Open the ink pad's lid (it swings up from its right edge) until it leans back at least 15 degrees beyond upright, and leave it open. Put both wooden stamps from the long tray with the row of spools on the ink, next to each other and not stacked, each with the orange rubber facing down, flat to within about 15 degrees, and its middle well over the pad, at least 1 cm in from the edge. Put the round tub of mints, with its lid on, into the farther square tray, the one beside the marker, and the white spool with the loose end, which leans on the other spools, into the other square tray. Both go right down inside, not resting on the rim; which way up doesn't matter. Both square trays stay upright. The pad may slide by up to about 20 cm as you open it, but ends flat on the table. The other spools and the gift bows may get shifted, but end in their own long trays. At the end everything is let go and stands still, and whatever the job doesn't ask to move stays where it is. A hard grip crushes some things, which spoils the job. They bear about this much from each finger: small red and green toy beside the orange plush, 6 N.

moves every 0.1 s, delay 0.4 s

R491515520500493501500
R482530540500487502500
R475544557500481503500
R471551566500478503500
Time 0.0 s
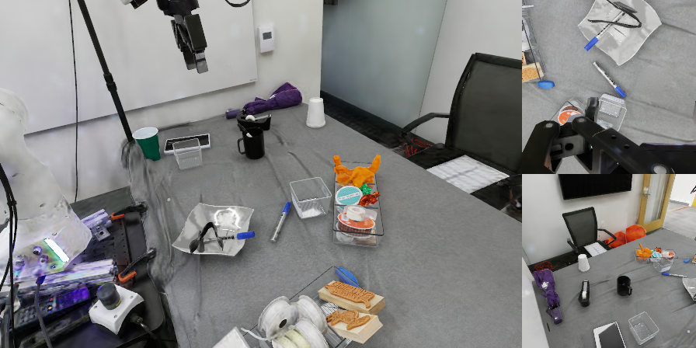C535 R461549417510599489456515589084e343477377

R471553566501477503500
R472552565501477503500
R473551564501477503500
R474550564501477504500
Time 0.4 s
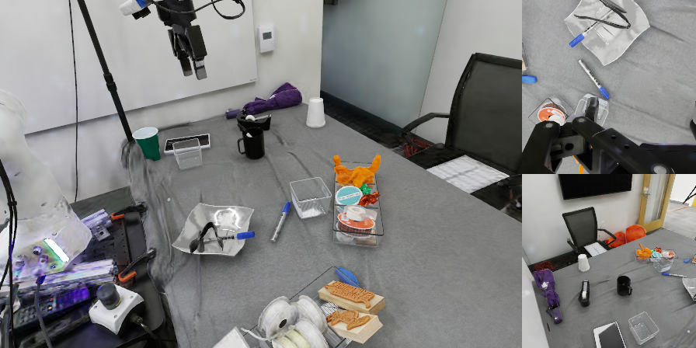C535 R455558430510599490443514581084e345477377

R474550565501477504500
R474550566501477504500
R474550566501477504500
R474551567501477504500
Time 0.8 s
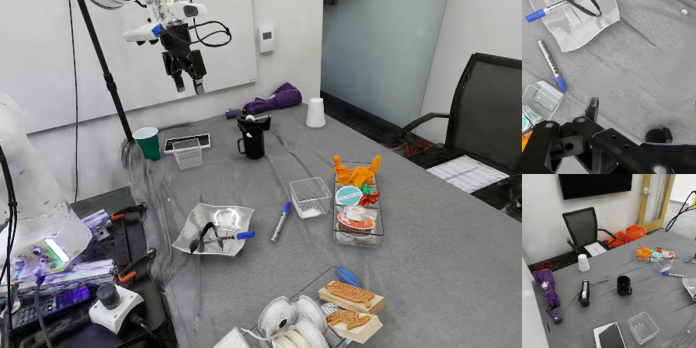C535 R446574450509599491426513566084e351475381

R474550568501477505500
R476549570501477505500
R477549572500477505500
R478550573500476505500
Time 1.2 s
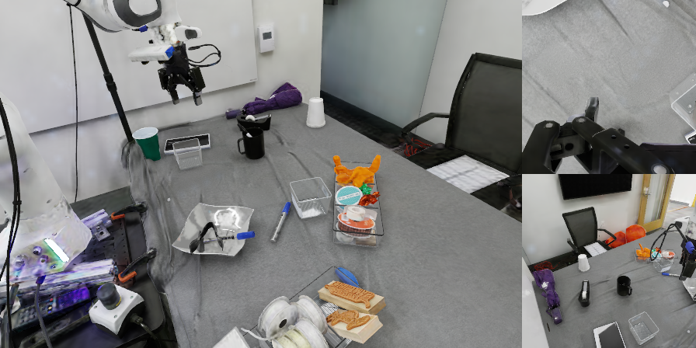C535 R436589469508599493412510547084e361475390

R480551574500476504500
R480552574500476504500
R481551573500477503500
R481550573500477503500
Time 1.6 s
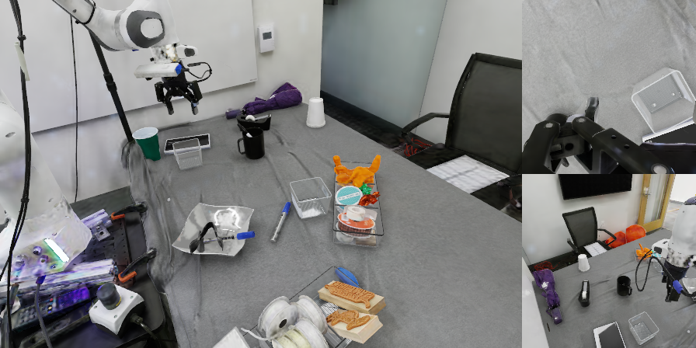C535 R426604488505600495403506525084e372478402

R484544565500480503500
R487539559500483503500
R494528545501487502500
R498519534501490501500
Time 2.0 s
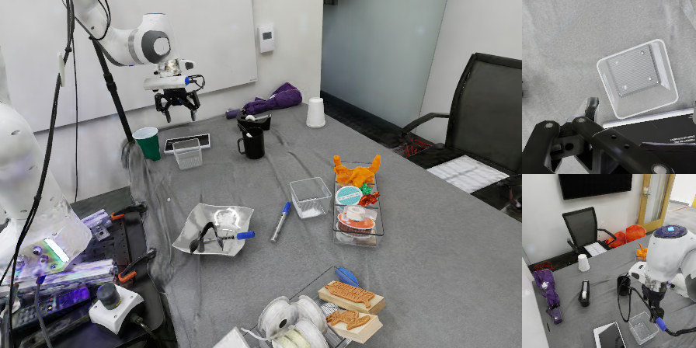C535 R418619507503600496400503502084e383485417

R502509522501494500500
R504502515501496500500
R504498510
R504497507
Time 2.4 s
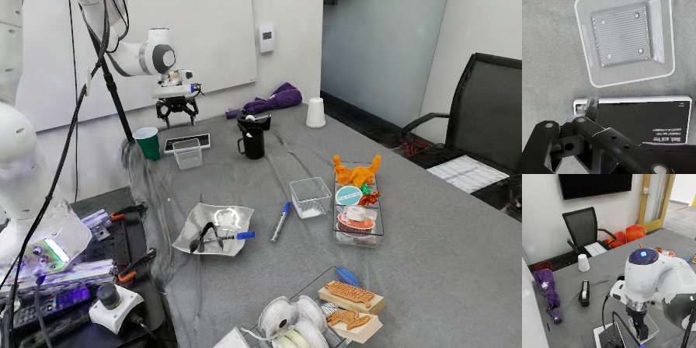C535 R413629519500600495401500488084e389493428

R503498505
R503498505
R502499504
R502500503
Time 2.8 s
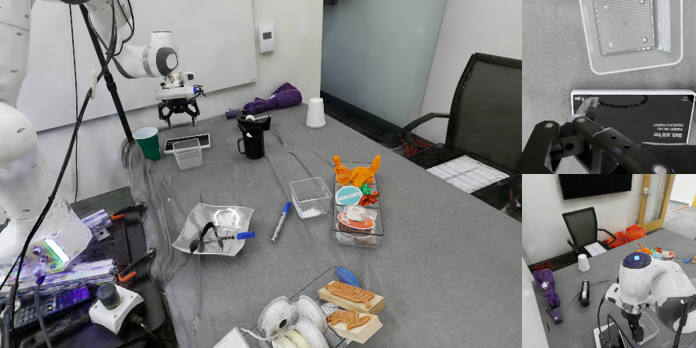C535 R413630522500600496401499486084e391495431

hold
hold
hold
hold
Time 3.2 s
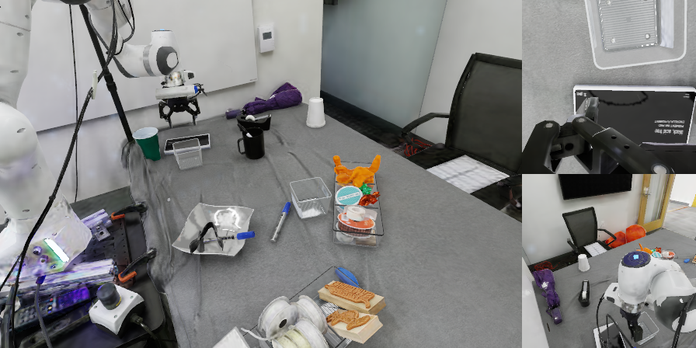C535 R414630523500600497401500485084e391496431

hold
hold
hold
hold
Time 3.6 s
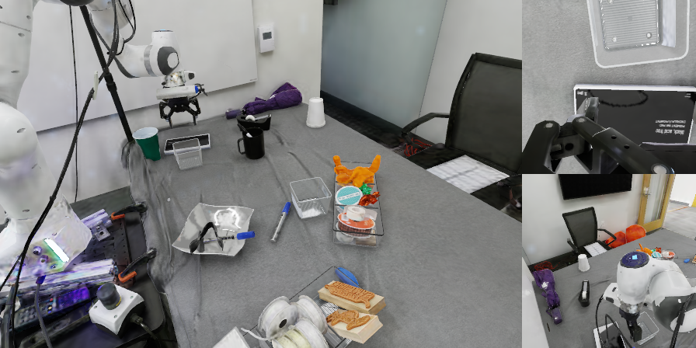C535 R414630523500600496401500485084e391496431

R500514499497500499500
R500529499494500499500
R500543501491500498500
R499539504493501498500
R500543506493502498500
R501543506492502498500
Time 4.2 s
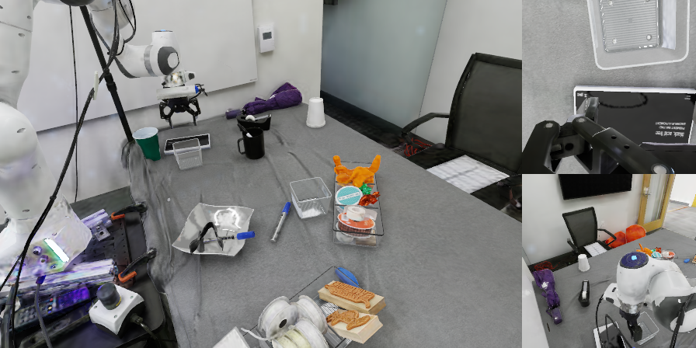C535 R414632522501600494401500483084e392498433

R503542505492502497500
R503534505494502497500
R503530504497503497500
R503525502498503497500
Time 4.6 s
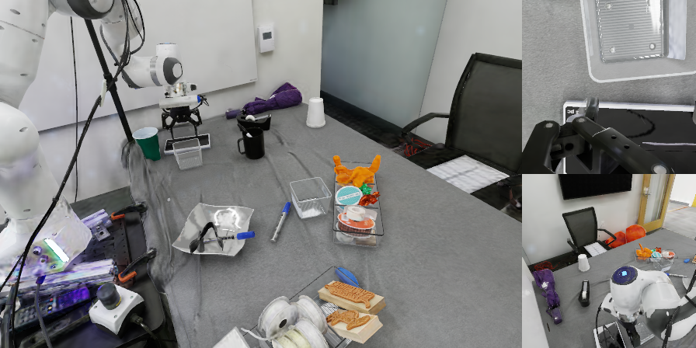C535 R413644522501599486402498482084e394505439

R504521500499502497500
R503515501500502497500
R502512502501502497500
R502511504501502497500
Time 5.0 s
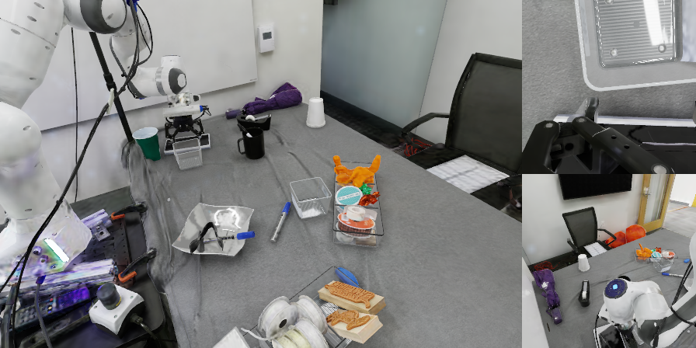C535 R413654522501598481402497483084e396512444

R501511505501502497500
R501512505502502497500
R501511505502502497500
R501509505502502497500
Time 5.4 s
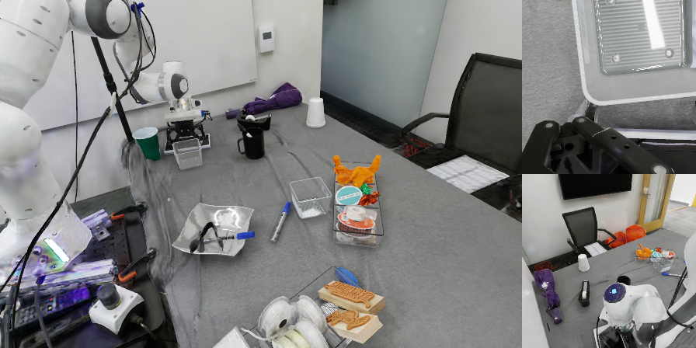C535 R414657521501598479402497483084e397515446

R502507505501502497500
R502506505502502497500
R502506505502502497500
R501507504501502497500
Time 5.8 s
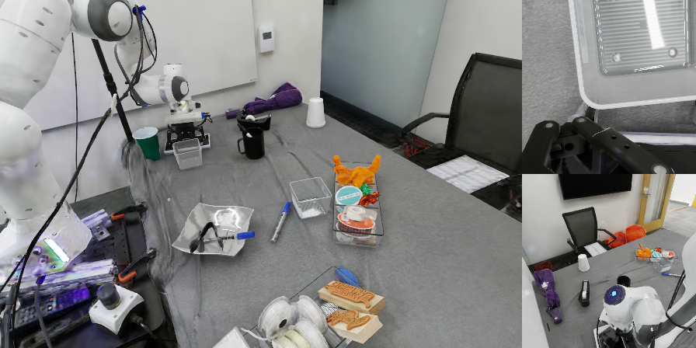C535 R414660521501598480402497483084e397516446

R501507504501502497500
R501507504501502497500
R501507504502502497500
R501507504502502497500
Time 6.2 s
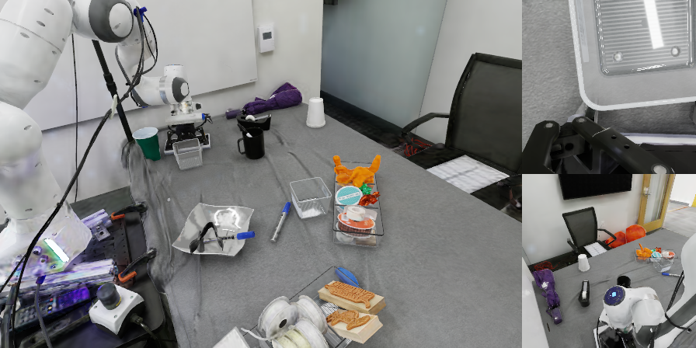C535 R414660521501598480402497483084e397517447

R501506504502502497500
R501506504501502498500
R501506503501502498500
R501506503501502498500
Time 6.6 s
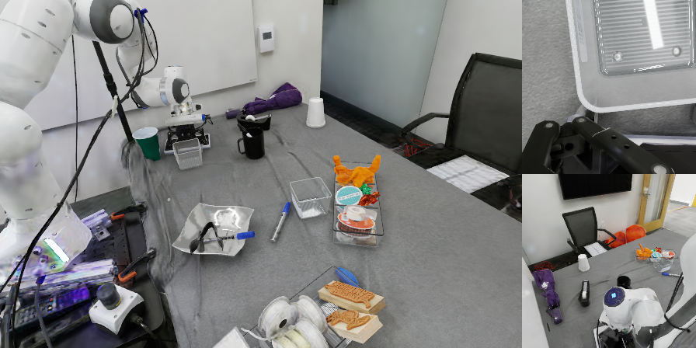C535 R414661521501598480402498483084e397517447

R501505503
R500505502
R500505502
R500505501
R500505501
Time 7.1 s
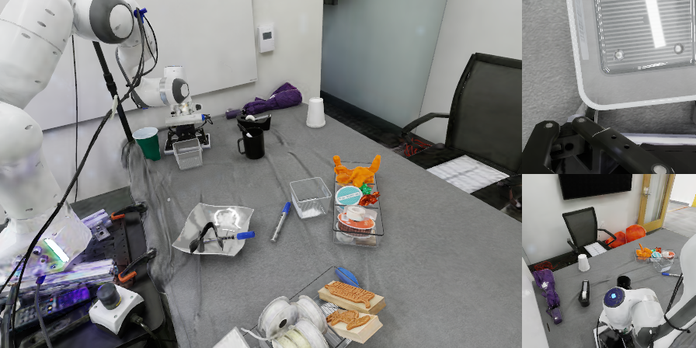C535 R414661522502598480401499484084e396517448

R500505500
R500505500
R499504500
R499497500
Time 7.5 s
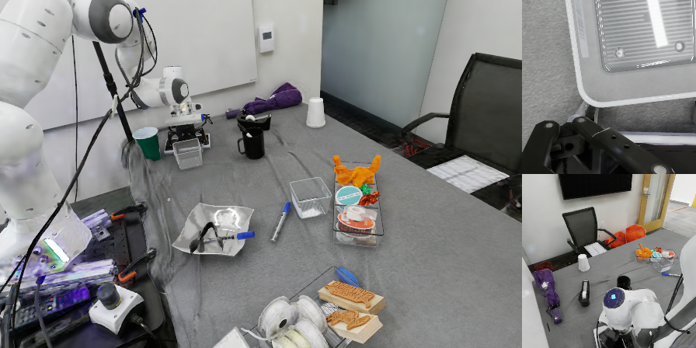C535 R414661522503598480401500484084e396517448

R499490500
R499490501
R499490501
R499490502
R498490503501500500500
R497491506
R496492508502500501500
R496492513502498501500
R496493517503497501500
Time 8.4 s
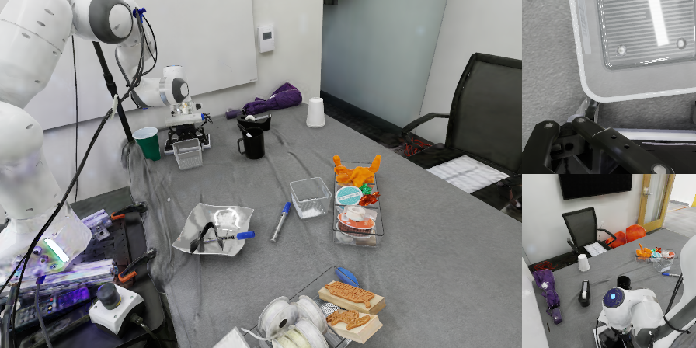C535 R415661523503598481401500485084e396517448

R496494523504496502500
R495495528505494502500
R494496533505492503500
R494497536506491503500
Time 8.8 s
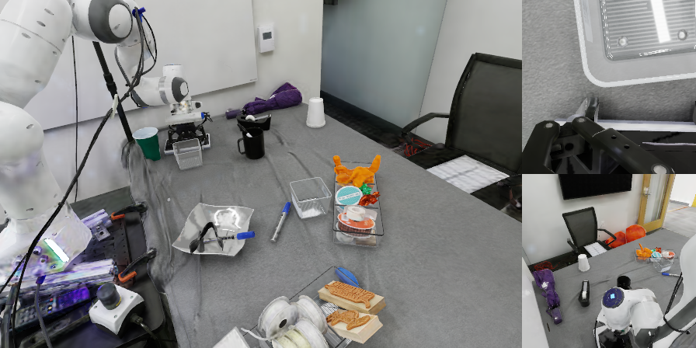C535 R415660525504598483401501484084e395518448

R494498539506490503500
R494498540506490503500
R493498541506490503500
R493498541506490503500
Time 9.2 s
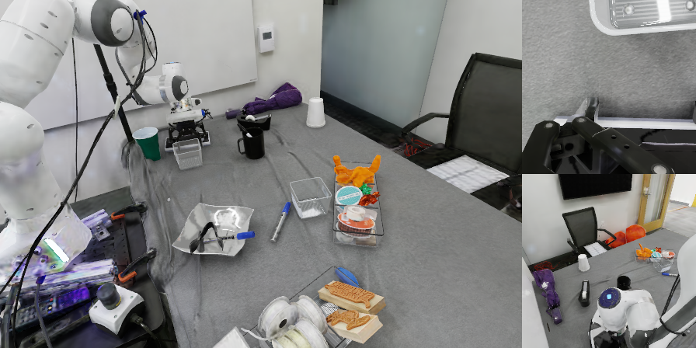C535 R414660533504599487402501479084e395520450

R492498541507490503500
R492498541507490503500
R492497540505490503500
R492497540503490502500
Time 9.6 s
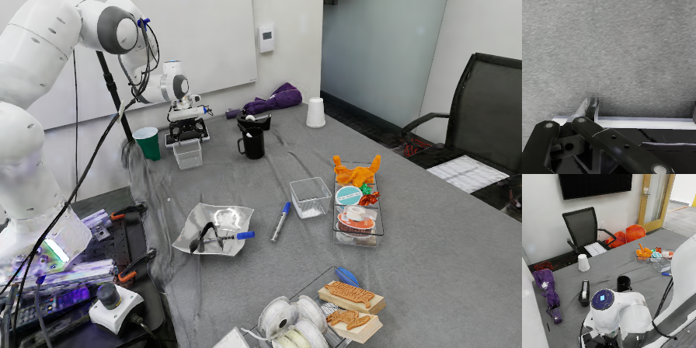C535 R412660543502600494404500472084e395525452

R491496539501490501500
R491496536500490501500
R493496527500492501500
R494496523499494501500
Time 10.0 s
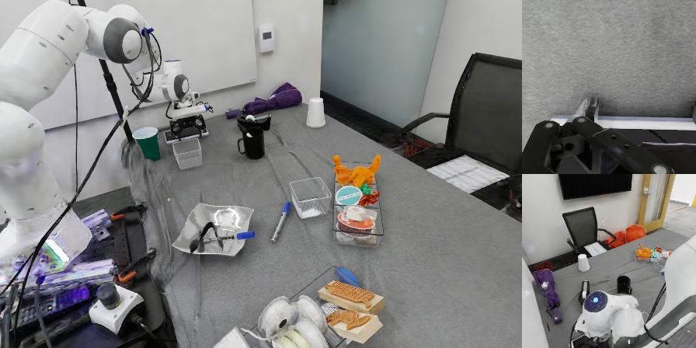C535 R410661554501600500407501464084e395531455

R495496520499496501500
R496496517499497501500
R495496516499497502500
R494496514499497502500
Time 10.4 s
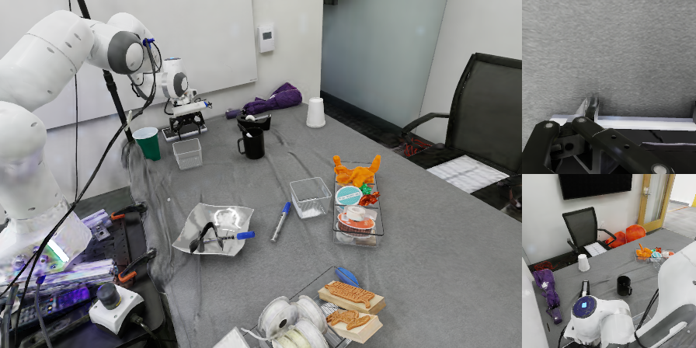C535 R407661562501600500409501458084e393538458

R494496513499498502500
R495496511
R495495511
R495495511
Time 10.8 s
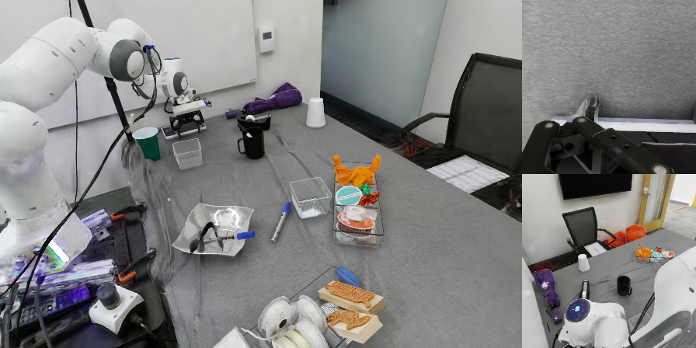C535 R406662566501600500410501457084e391542460

R494495510
R494495510
R493495510
R493495510502498502500
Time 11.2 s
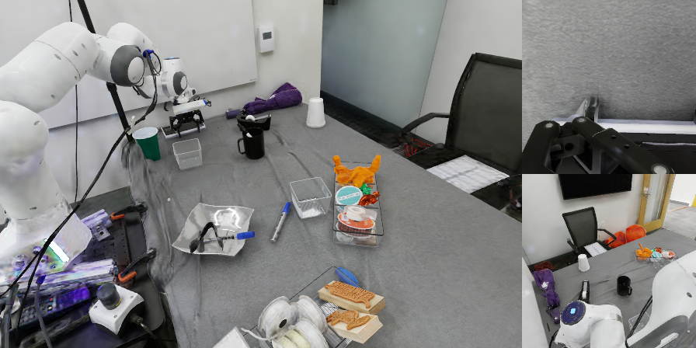C535 R405662568502600499410501457084e390546461

R493495510502499502500
R493495510502499502500
R493495510502499502500
R493495510502499502500
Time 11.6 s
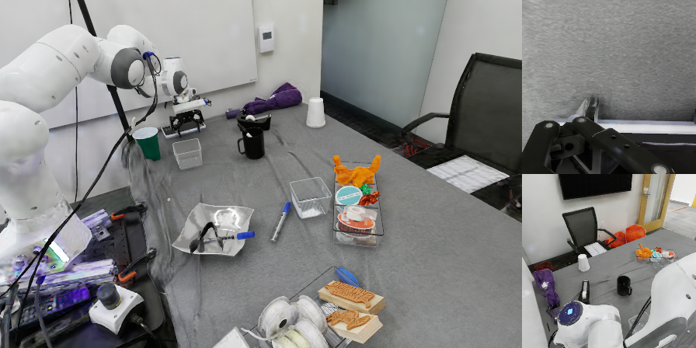C535 R405662568502600498410501456084e389547461

R493495510502499502500
R493495510502499502500
R493491510503499503500
R493486511504499503500
R493482511505499504500
R493477511506499504500
R493472511507499504500
R492468511507499505500
R492464510507499505500
R491462510507499505500
R490460510508499505500
R488460510508499505500
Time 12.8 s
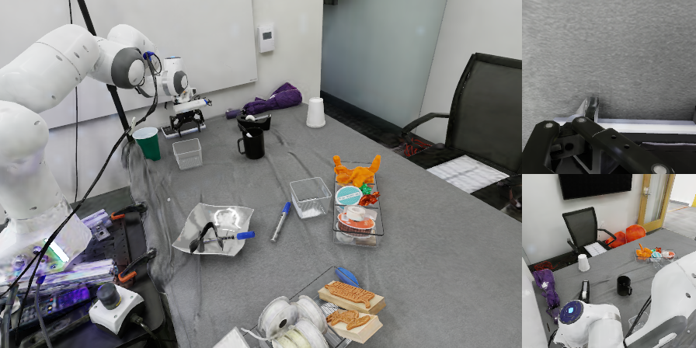C535 R406661568501600499410501456084e390546460

R487460509509499506500
R486460509509499506500
R486461508509499507500
R486462507509499507500
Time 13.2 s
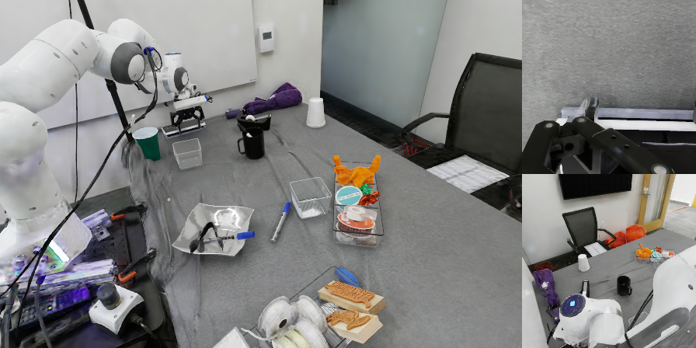C535 R407656569500600503410501456084e392542459

R489466498509499507500
R493470490508499506500
R496474482507509508500
R498477476505518509500
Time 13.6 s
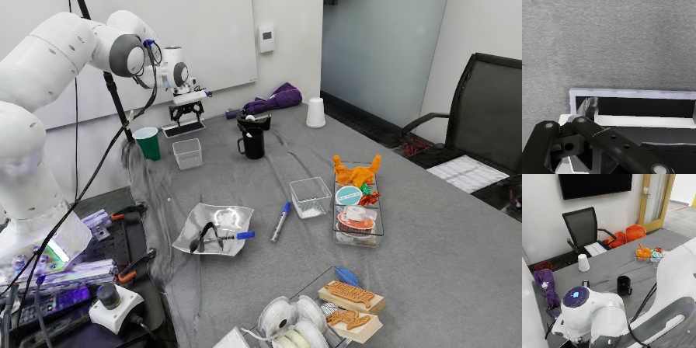C535 R406649572497600509410501456084e394536457

R497480476503528514480
R494482478502535519480
R491484482501538523483
R490485484502540526492
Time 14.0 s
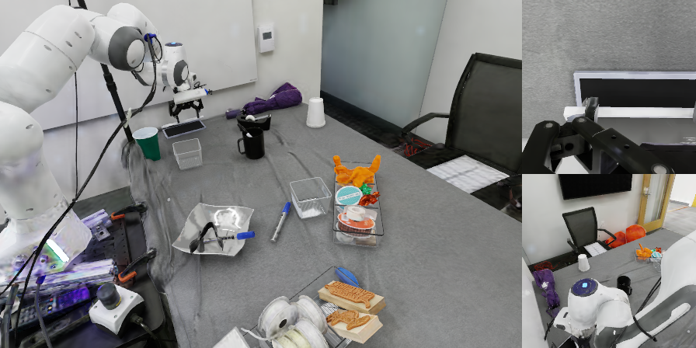C535 R406645572493598519407500463084e397531454

R490485487502541527500
R490486487502542527500
R490486488502541527500
R489486489502541527500
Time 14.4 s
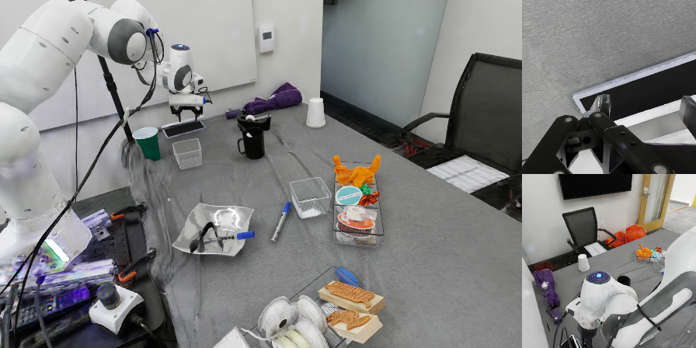C535 R406644570481595527402481499065e401527450

R489486489502540527500
R489487490502540527500
R490489491502535524500
R491490492502530521500
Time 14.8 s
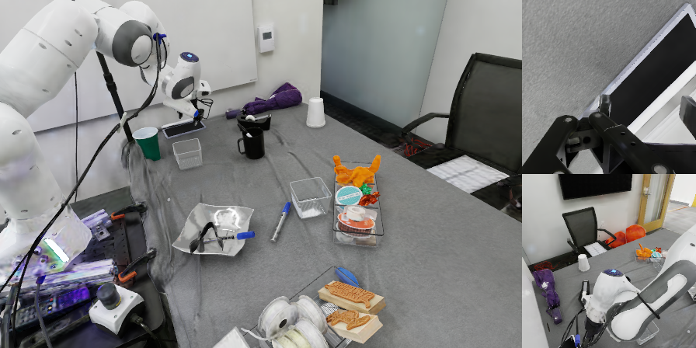C535 R405643570471587541419455538065e407527446

R492491493501522515500
R493490494501515511500
R494490495500509507500
R494489496500504505500
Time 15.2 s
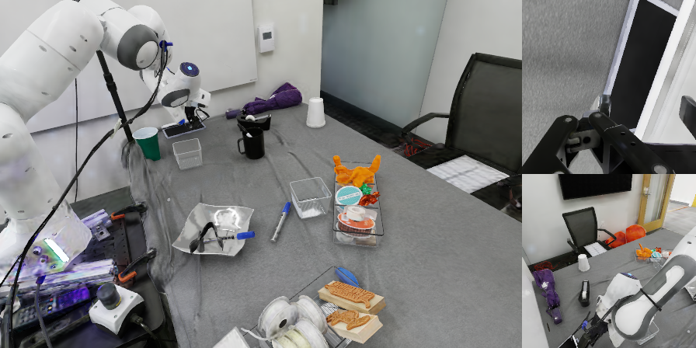C535 R404642569470578555452438562065e411527442

R495489496500502503500
R495489496
R495489496
R496491495
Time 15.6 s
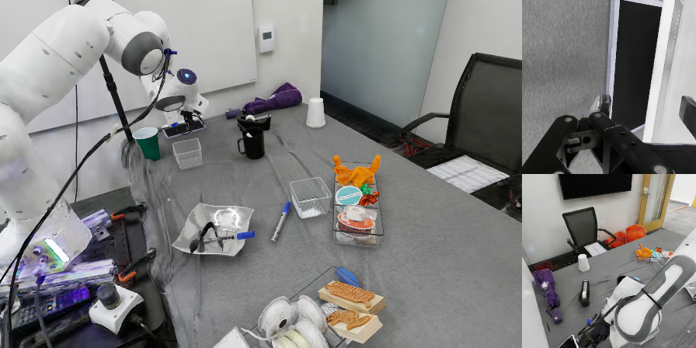C535 R404643569471575559465434567065e414528441

R497493495
R499495495
R500496496
R500497497
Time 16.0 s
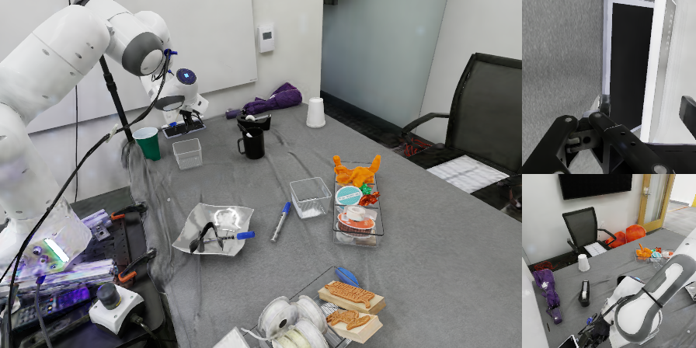C535 R403641569470574560467433567065e414528440

R500498499
hold
hold
R501502500
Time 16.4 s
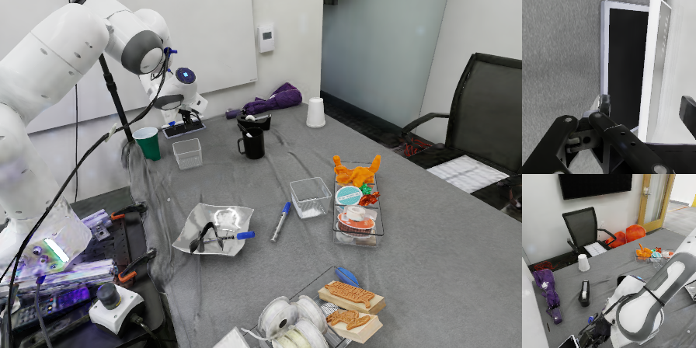C535 R402640568470574560468433567065e414527440

R501503500
R501502500
R501502501
hold
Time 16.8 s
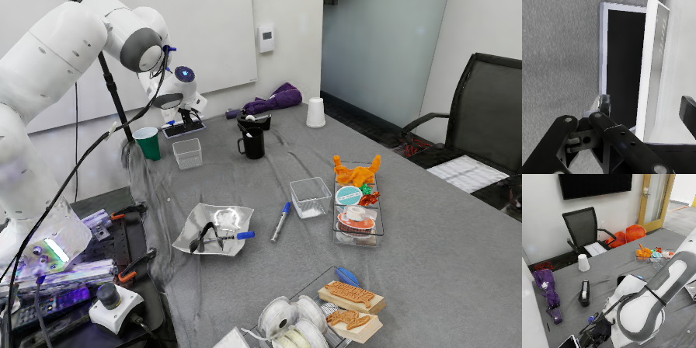C535 R402640567470575560467433567065e414526439

hold
hold
hold
hold
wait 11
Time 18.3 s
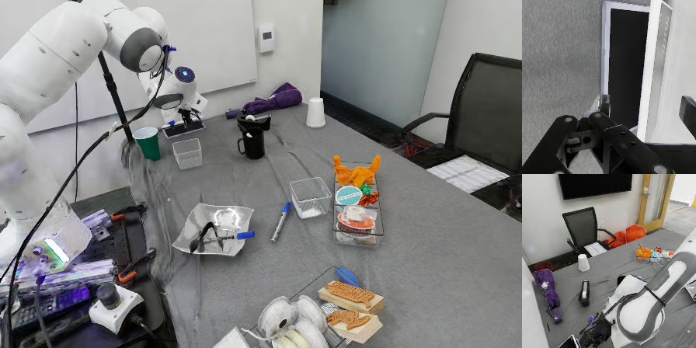C535 R403640567470575559466434567065e414526440

R496505507
R493509514
R491513521
R489515526
R489517528
R490517529
R492510526
R494503523
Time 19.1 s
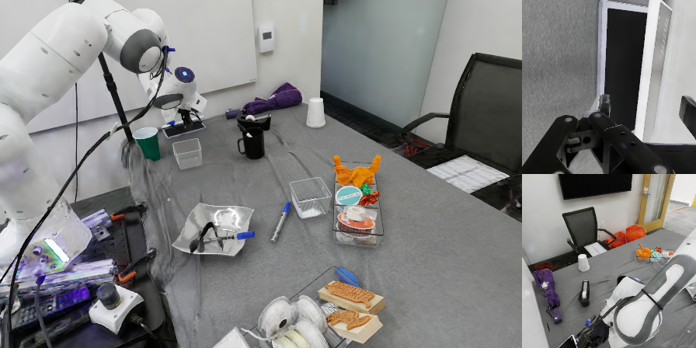C535 R400642571470575559465434566065e411529443

R497494519
R498488515
R499485512
R499484509
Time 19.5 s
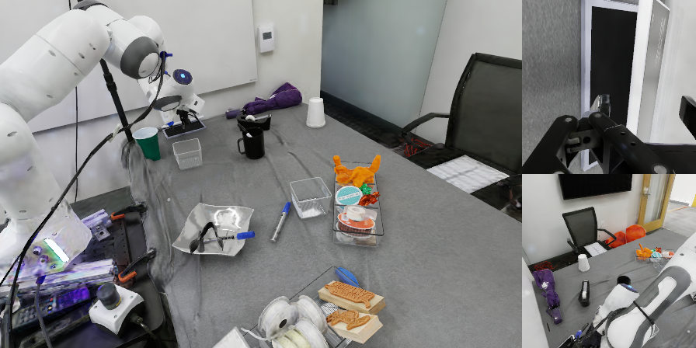C535 R396645578470575559465434566065e407533448

R499487505499502501475
R500491501499502501475
R501495499499501501477
R501498497498501501486
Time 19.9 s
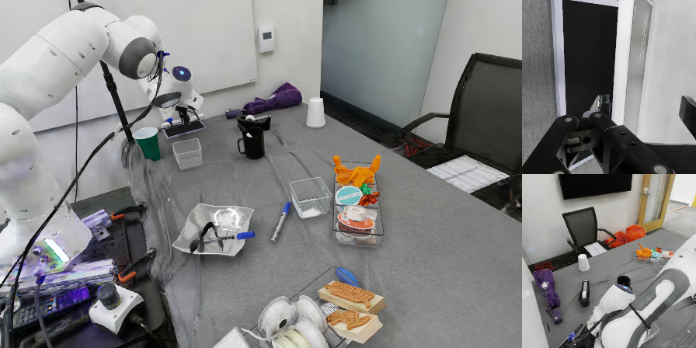C535 R395642583470574560465433566065e405533450

R501498497498501501495
R501498497
R501498497
R501499497
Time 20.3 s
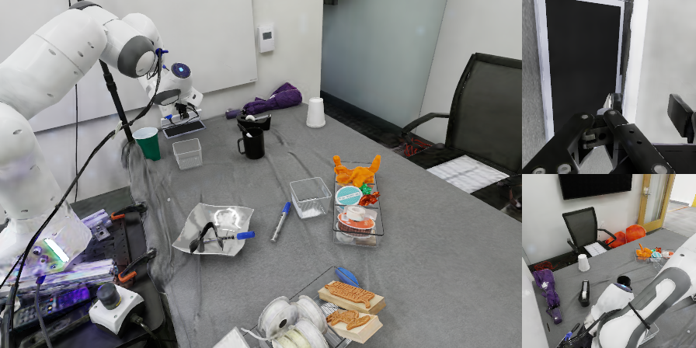C535 R395640584470574560466433565039e404533450

R500500497
R499500497
R499501497
R499501497
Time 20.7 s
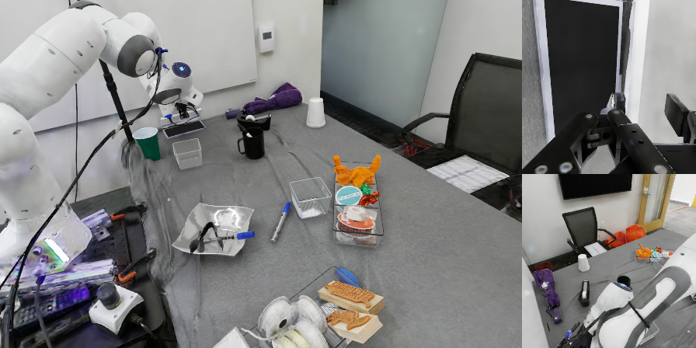C535 R396639584469574560467433566040e404532450

R499501497500500499460
R499501497500500499460
R500500498500500499462
R501499500500500500471
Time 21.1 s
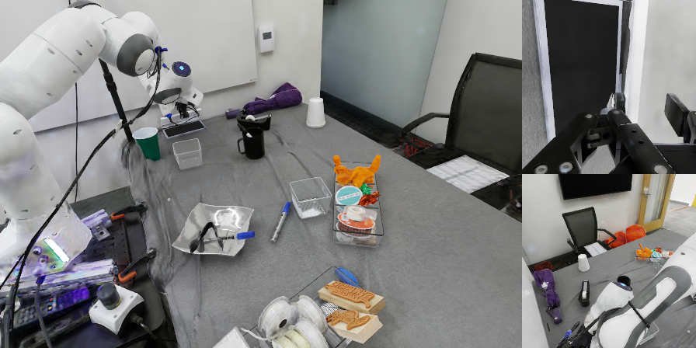C535 R396639584470574560467433567040e404532450

R501499501501501500480
R501499501501501500488
R501499501501501500490
R501499501501500500490
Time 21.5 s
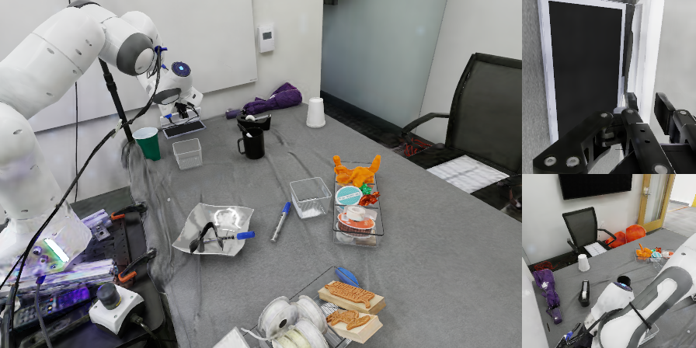C535 R395640583470575559466434567012e404532450

R500499501501500500490
hold
hold
hold
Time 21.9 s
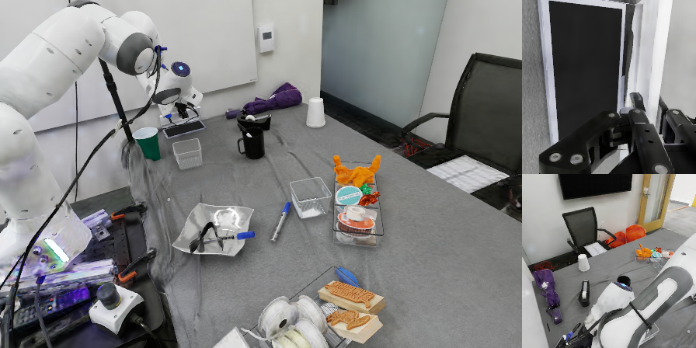C535 R395640583470575559467434567010e404531450

hold
R504496495496499498490
R507493490492498496490
R510491484488498494490
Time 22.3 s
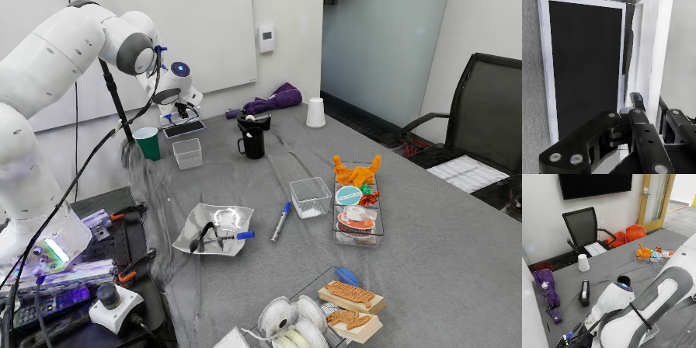C535 R395640583470575559467434567010e404531450

R511488481485497493490
R510487479484496492490
R509488478484495491490
R509490478484495491490
R509492478485495492490
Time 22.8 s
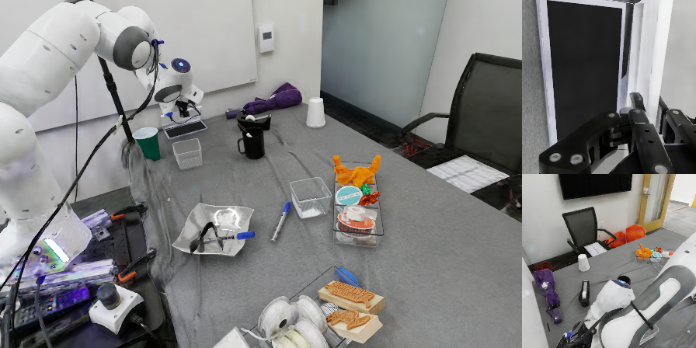C535 R398638580472580553463440571010e401527450

R506495484489496494490
R505496486490496495490
R503498487490496495490
R503498488490496495490
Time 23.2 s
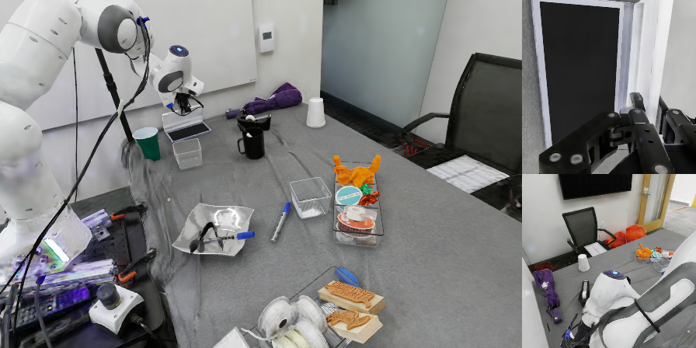C535 R401636575477589540455454576010e395521450

R501497493492497496490
R501496495493497496490
R501496495493497496490
R502496494492496495490
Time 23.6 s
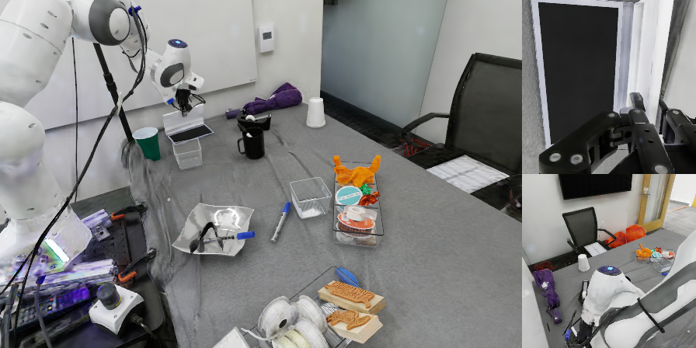C535 R403635570480593532449463578010e392518450

R503496495492496496490
R501496498494497497490
R500496500496499498490
R500497502497499499490
